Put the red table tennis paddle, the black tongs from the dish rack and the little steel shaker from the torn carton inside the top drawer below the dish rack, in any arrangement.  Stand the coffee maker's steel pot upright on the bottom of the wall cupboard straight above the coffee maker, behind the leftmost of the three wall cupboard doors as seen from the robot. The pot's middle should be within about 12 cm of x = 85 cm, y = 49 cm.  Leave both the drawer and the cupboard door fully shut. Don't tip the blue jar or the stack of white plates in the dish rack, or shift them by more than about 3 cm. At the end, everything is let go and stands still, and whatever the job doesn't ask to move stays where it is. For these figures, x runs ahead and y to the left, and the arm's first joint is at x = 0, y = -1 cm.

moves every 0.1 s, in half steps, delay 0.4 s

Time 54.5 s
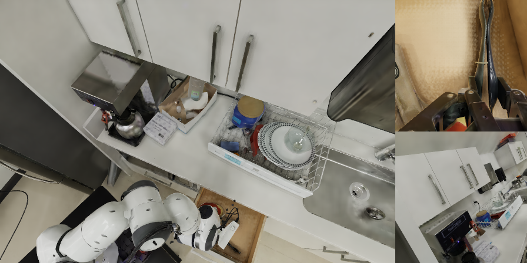C563 R531829253528591471439494421030e459675270

R508494502
R501494498
R497496497
R495498498
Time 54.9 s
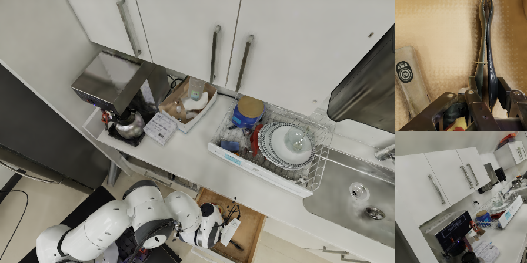C563 R535831256531591471442494419030e460678271

R494498499
R494498499
R494498499
R494498499
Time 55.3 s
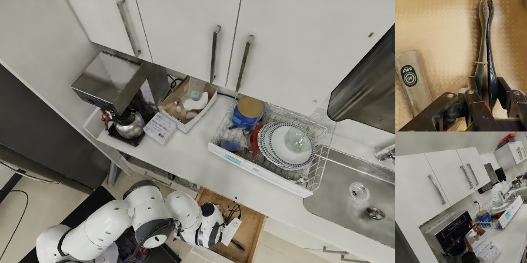C563 R537831256532590471442495419030e460679271

R494498499
R496498500
R497496501
R499496502
R499496502
R499496502
R499496502
R499496502
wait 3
R498502499499500502528
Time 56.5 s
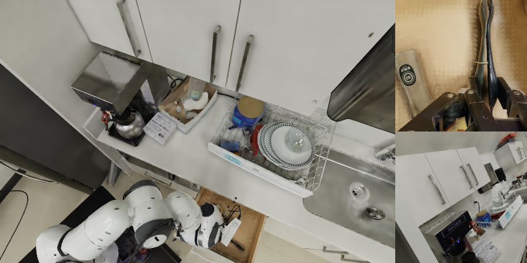C563 R536830256532591472441495419030e460679271

R498502499499500502528
R500502500499500502528
R500502500499500502520
R501500498500500500512
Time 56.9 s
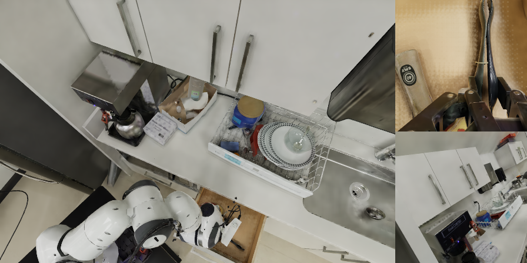C563 R536830256532591472441495419030e460678271

hold
hold
hold
hold
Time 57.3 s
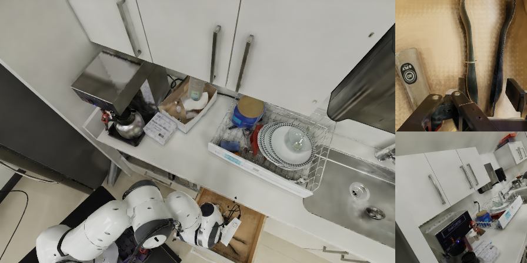C563 R536830256531591472441495419056e460678271

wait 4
R500480500
R500458500500504500500
R498422499502508501500
R496394500505512502500
R490364502507516503500
R485346504509518504500
R475340517512522503500
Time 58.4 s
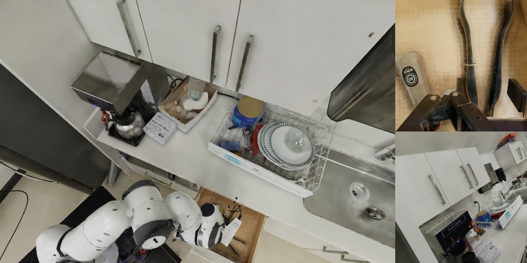C563 R537829256532591472441495419058e459677270

R464340530514524504500
R449354554515530505500
R439366571517534506500
R431386589517538506500
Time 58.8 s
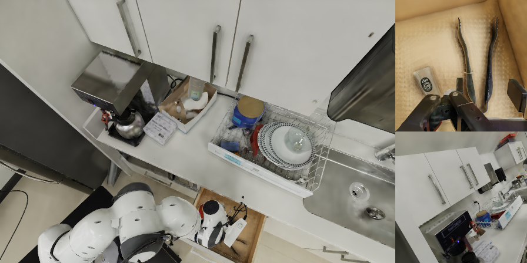C563 R539810256530591471434498425058e455660263

R427402601520540505500
R429414606521544503500
R430422609519546502500
R439436600517544501500
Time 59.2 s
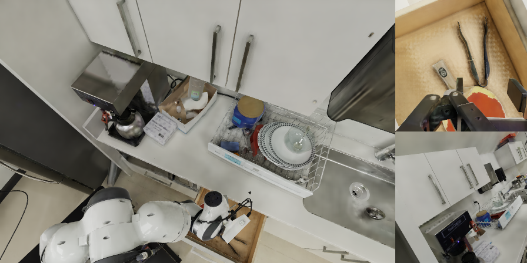C563 R535790263525593474425502434058e446644256

R448446590513540500500
R455454579513536500500
R469470554509528500500
R471474553509528500500
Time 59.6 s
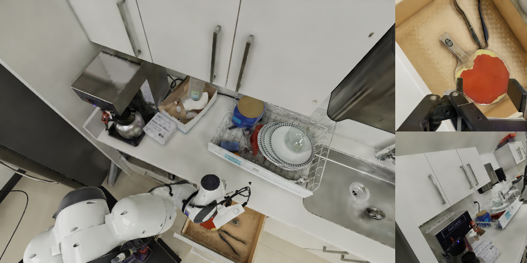C563 R524773282517596480413505451058e435634254

R471472559510532498500
R467468573512534499500
R474474561509528500500
R475472565509528500500
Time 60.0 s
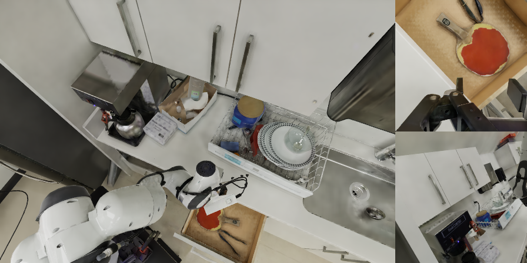C563 R518766293514598483408507463058e430631254

R475472570509530500500
R474470581512534499500
R480478568509528500500
R479478570509528500500
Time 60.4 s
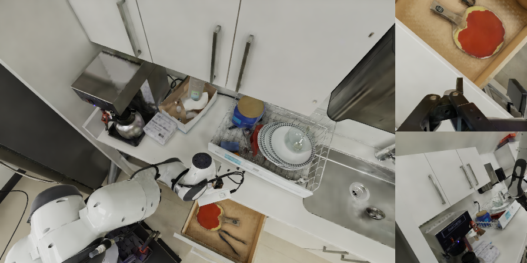C563 R512762302511598487404508475058e426629254

R478480573509530500500
R473476584512534499500
R481482570509528500500
R478482571509528500500
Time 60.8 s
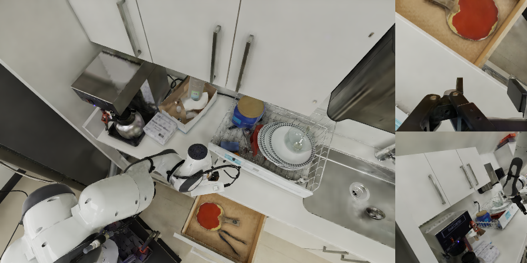C563 R506757312510599491401508486058e423628255

R477484575509530500500
R473482584511534501500
R479486570508528502500
R478488573508528502500
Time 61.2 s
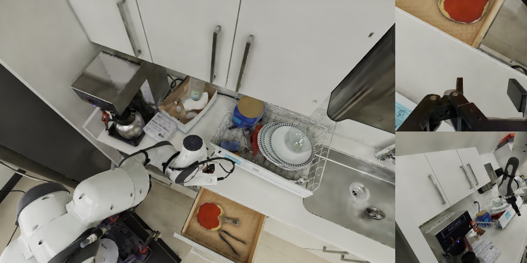C563 R502755321509599494400508496058e421627256

R478488578511530501500
R473490589511534501500
R479494574509528500500
R479496579508528502484
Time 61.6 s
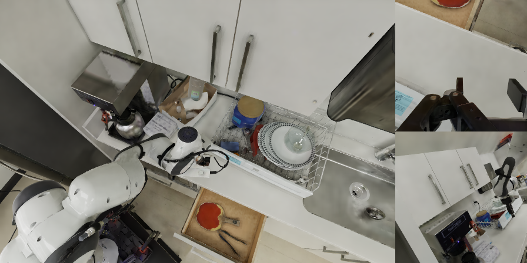C563 R496752331508600498401508507058e420627258

R479498585510530502484
R476498595511532501488
R483504580508528502500
R481506584510528502500
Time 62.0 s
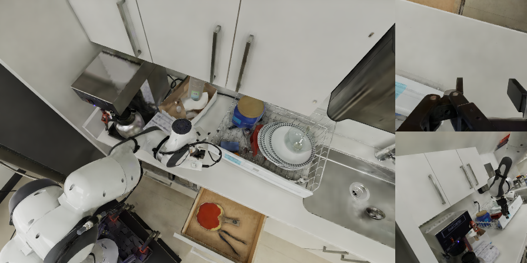C563 R490749342507600502402507520056e418627260

R482506588510530502500
R479504598513532501500
R486506584511528501500
R483506589511528501500
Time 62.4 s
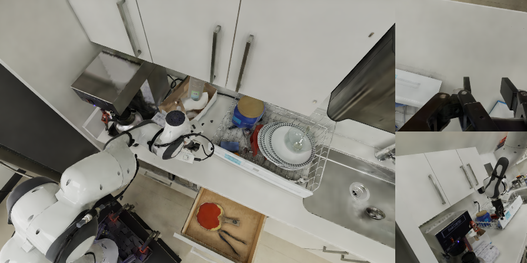C563 R485746351507600505404505529042e417628261

R483506595513530501500
R479504605513532500500
R485508590511528501500
R486514593511526501500
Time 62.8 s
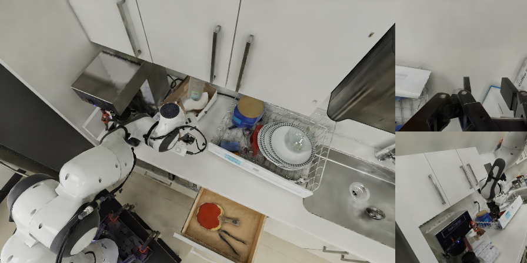C563 R479744361507599509408502540042e416629265

R490516599511526501500
R490518610511528501500
R496520595509524500500
R503530598507520499500
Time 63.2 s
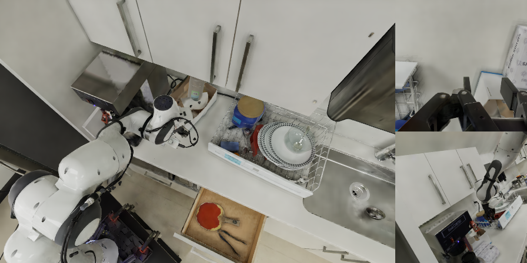C563 R474742372507599513413500550042e416630268

R513538602507518499500
R517542607505516498500
R519542592503514497500
R523544585502512496500
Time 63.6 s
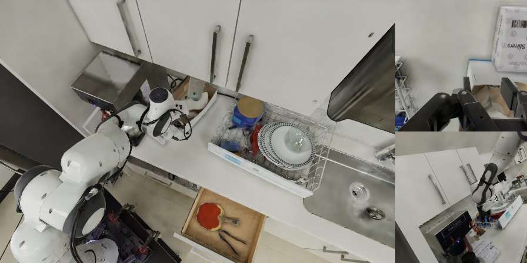C563 R469742383507598516418497557042e416633273

R525542575500510496500
R527540567500510496500
R526538558497510497500
R525536551497508497500
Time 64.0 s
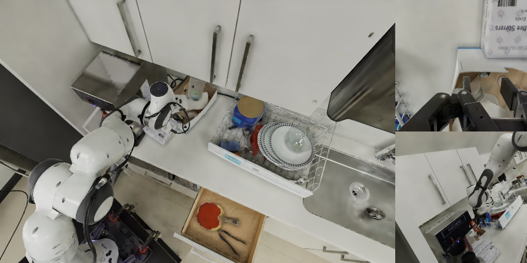C563 R468744394507598519420494560042e418639280

R524532544498508495500
R522532539498508495500
R519532535496508494500
R518530532496508494500
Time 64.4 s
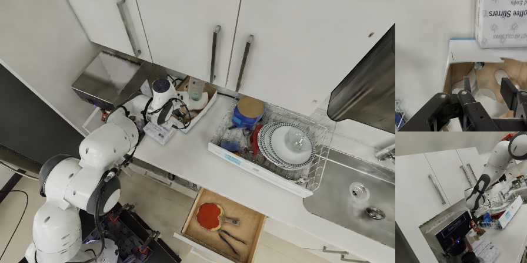C563 R469747402507598520421493561042e420644285

R520530533496508494500
R518530528496508494500
R519528522496508494500
R519526517496508494500
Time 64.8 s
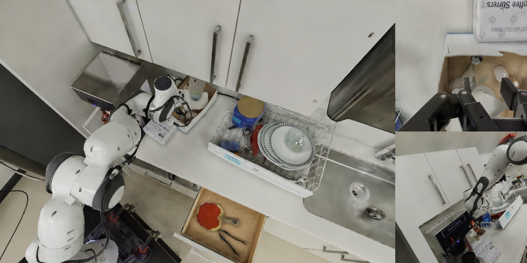C563 R470748405506598520421493560042e421647287

R518524515496508494500
R517524512496508494500
R512522512497506497500
R507516510
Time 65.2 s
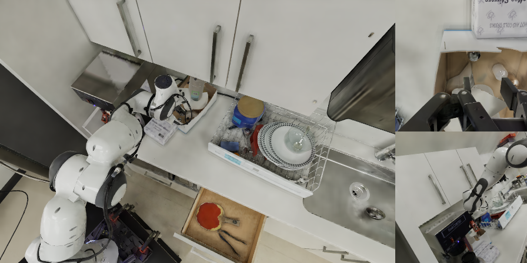C563 R470749408506598520421493560042e421650290

R505508504
hold
R502496496
R500494496
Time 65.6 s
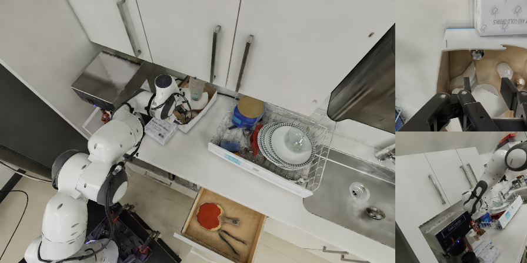C563 R472752409509598519422495563042e421652292

R497496497
R497498497
R495498496
R497498497
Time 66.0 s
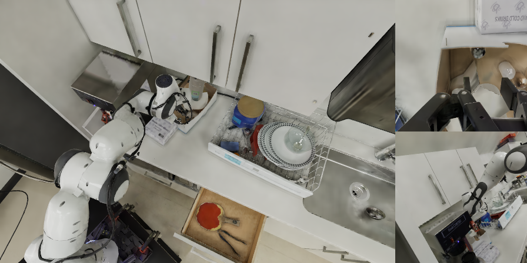C563 R473753410510598518423496563042e421653293

R497498497
R497498497
R497498497
R497498497
R497498497
R497498497
R497498497
R497498497
R497500497
R497500497
R497502497
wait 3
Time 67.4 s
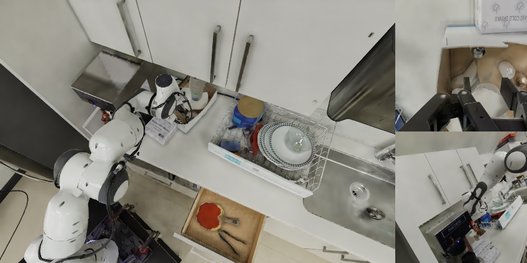C563 R473752410509598518423496563042e421653292

hold
hold
R500516504
R501532507499500502500
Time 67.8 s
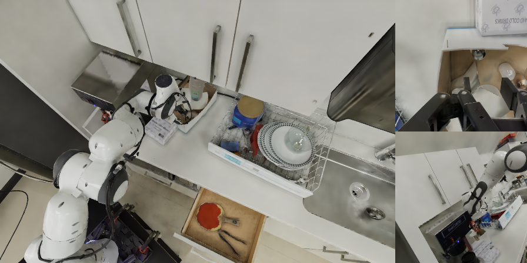C563 R472752409509598518423496563042e421653292

R502558510495500502500
R504578515494500504500
R505570518494500504500
R508570521489500506500
R507564523485500509500
R507558523482500510500
R507546527488500508500
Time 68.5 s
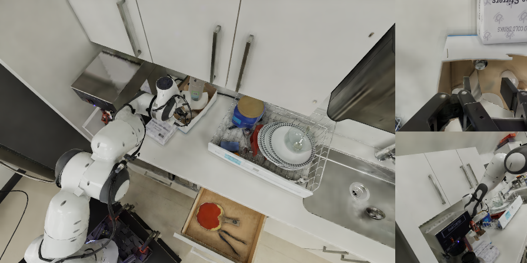C563 R471758407508599515423496563042e422655294

R507544527490500507500
R506540525490500507500
R503538521490498507500
R503536521490498507500
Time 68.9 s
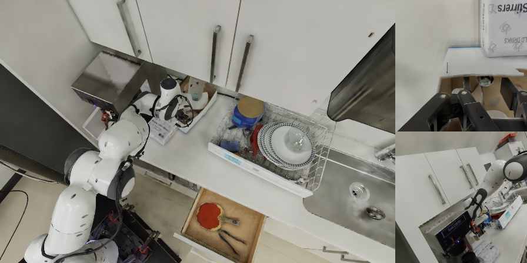C563 R471766406504600508423498564042e423661297

R502534521493498506500
R502534521493498506500
R500530520494498504500
R500526520
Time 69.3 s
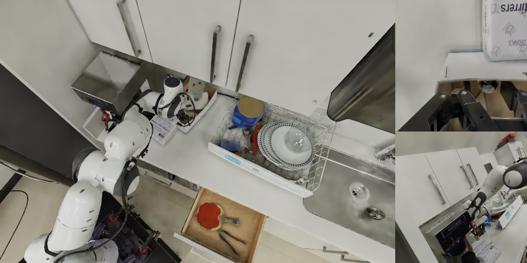C563 R471771407501600501423500564042e425669300

R500524520
R498520519
R497516516
R497514516
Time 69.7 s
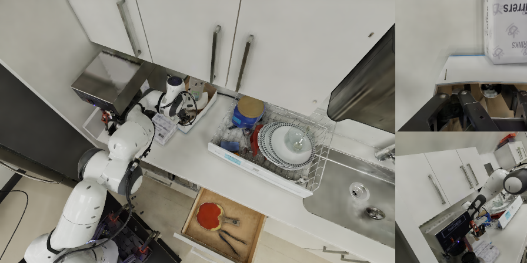C563 R472774407499600497423501564042e425675302

R496512514
R496512514
R496512514
R498510514502498501460
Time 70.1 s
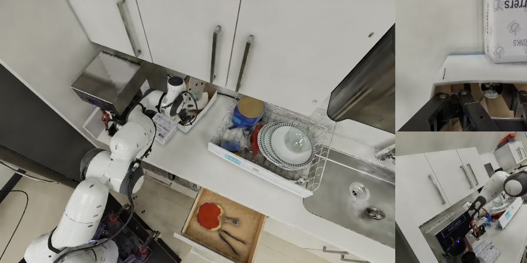C563 R472775407499600497423501564042e426678303

R503504512503500499460
R507496510501500498461
R508492506501500498470
R505492502501500498474
